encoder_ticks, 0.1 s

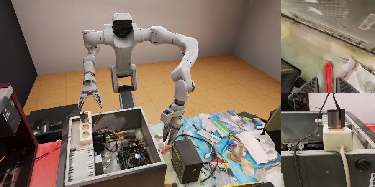R joints -144 4 9 -167 5 -23 6, 216 -263 184, 94 -1 -35, -1 -100 0, 119. L joints -22 39 101 -79 -49 54 -43, 482 146 86, 15 -24 -96, -90 -43 -4, 25. Base. Camera 1148 -144 896, -81 17 -56, 20 98 0
410,2092,2151,151,2110,1786,2116,119,1800,2490,3200,1150,1489,2663,1553,25,0,0,2048

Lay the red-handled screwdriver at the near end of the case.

410,2092,2151,151,2110,1786,2116,119,1835,2456,3196,1193,1488,2651,1577,27,0,0,2048
